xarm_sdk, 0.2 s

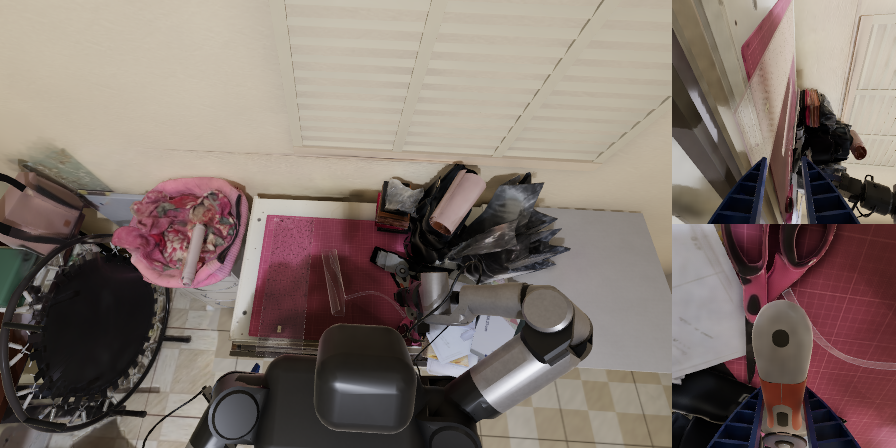R 312 -210 84, 22 3 -97, -15 99 0, 28. L 66 252 50, 94 -32 -14, 13 -4 99, 27. Camera 53 21 1173, 42 1 -91, 5 -100 1
right.set_servo_cartesian([311.9, -210.2, 84.4, -179.7, 12.9, -171.3])
right.set_gripper_position(235)
left.set_servo_cartesian([66.1, 252.3, 49.5, 98.1, 0.2, 71.1])
left.set_gripper_position(227)

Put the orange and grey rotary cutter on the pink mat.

right.set_servo_cartesian([302.8, -142.7, 79.3, -179.6, 13.4, -174.2])
right.set_gripper_position(0)
left.set_servo_cartesian([66.1, 252.2, 49.5, 98.1, 0.2, 71.1])
left.set_gripper_position(232)
